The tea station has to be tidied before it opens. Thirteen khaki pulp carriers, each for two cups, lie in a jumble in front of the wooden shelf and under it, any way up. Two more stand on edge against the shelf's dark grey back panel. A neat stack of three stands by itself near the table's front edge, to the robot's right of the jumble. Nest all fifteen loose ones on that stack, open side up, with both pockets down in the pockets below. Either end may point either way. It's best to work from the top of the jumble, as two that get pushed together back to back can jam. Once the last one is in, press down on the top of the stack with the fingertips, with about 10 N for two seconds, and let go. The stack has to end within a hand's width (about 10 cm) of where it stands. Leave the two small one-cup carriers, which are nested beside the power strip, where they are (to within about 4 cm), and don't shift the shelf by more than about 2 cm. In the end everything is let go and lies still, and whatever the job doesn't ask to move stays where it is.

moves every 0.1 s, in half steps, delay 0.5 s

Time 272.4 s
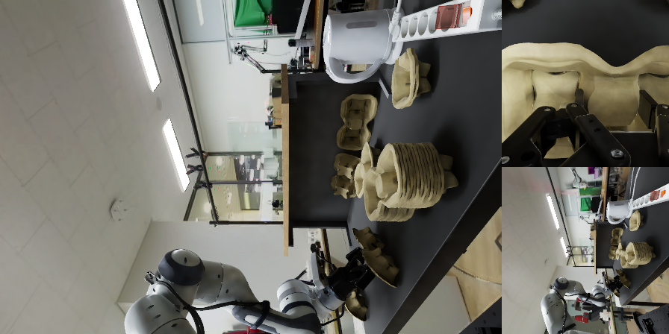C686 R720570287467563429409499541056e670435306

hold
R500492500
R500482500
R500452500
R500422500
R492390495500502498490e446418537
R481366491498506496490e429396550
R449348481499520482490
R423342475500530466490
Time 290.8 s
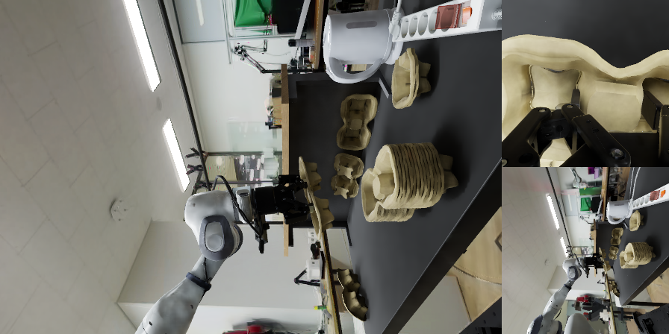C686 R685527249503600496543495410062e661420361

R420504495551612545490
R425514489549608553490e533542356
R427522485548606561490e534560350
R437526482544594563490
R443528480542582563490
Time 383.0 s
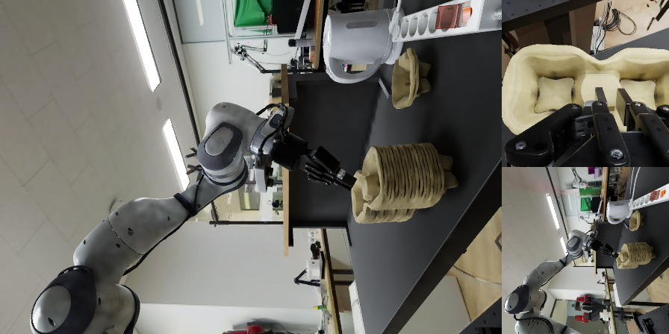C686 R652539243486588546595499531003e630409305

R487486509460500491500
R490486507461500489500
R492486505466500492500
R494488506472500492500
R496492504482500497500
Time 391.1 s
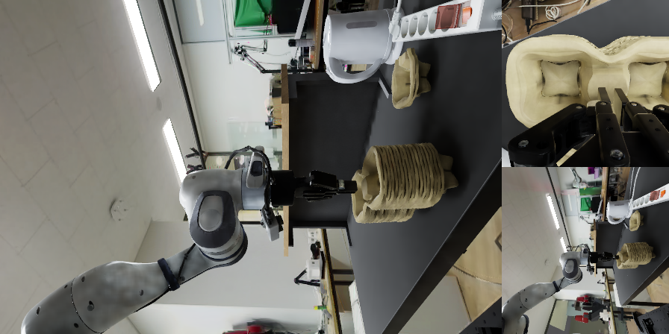C686 R650536244500600500595500530024e610399330

R496376496500500504515
R494408500
R492444503
R490466507
R489474509
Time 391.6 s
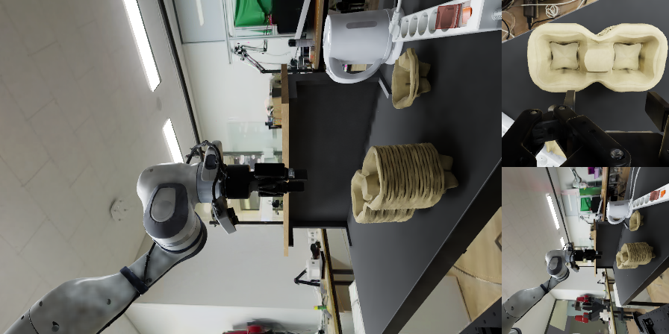C686 R651511240502600500595498530085e603399339

R489476509
R489476509
R489476509
R492478507
R494482506
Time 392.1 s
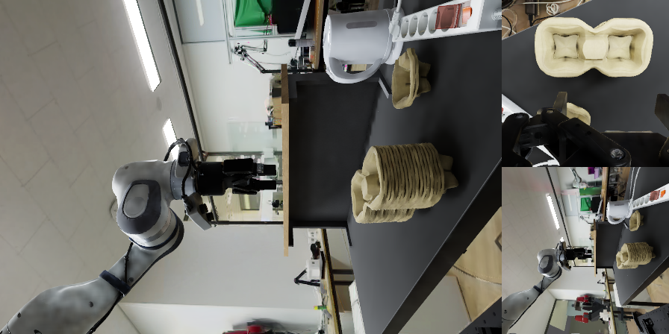C686 R652502239503600500595497530087e600399343

R496488504
R496496504
hold
R498504500
R498506500
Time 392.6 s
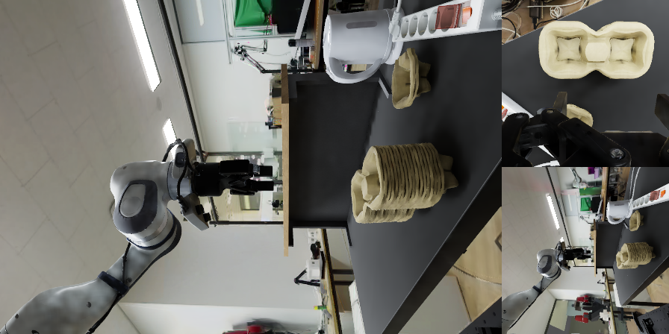C686 R651500240500600501595500530087e600400343

R498506500
R498506500
R498506500
R498506500
R498506500
R500504498
hold
R502502496
R502500496
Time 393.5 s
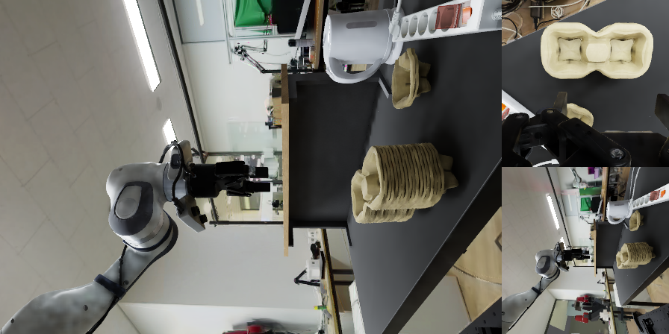C686 R651499240500600501595500530087e599400344

R502500496
R502500496
R502500496
R502502496
R502502496
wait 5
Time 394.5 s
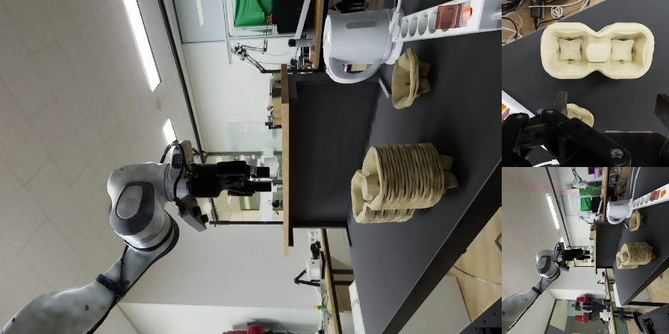C686 R651499240500600500595500530087e599400344

done
